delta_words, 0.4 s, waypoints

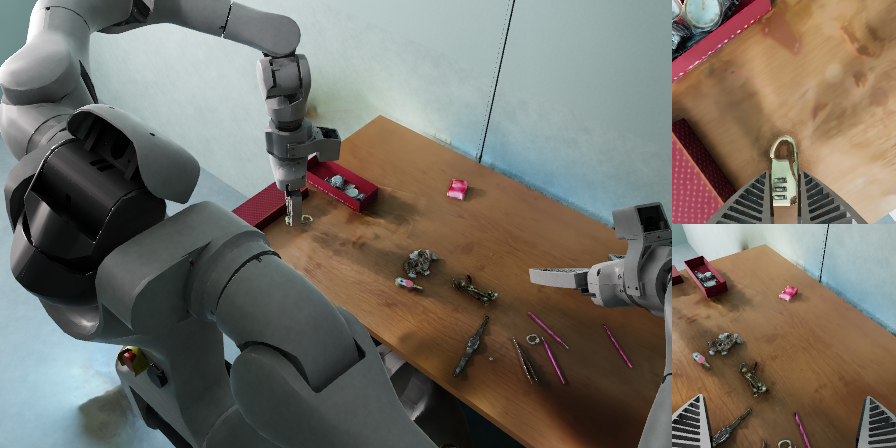R 365 751 637, -16 70 69, 97 0 23, 119. L -82 947 940, 0 100 -1, 25 0 -97, 20. Camera 983, 0 72 70, 100 0 0

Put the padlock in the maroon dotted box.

R down 1 tipaway 0 open 1 L right 10 up 40 away 40 cw 15 close 7
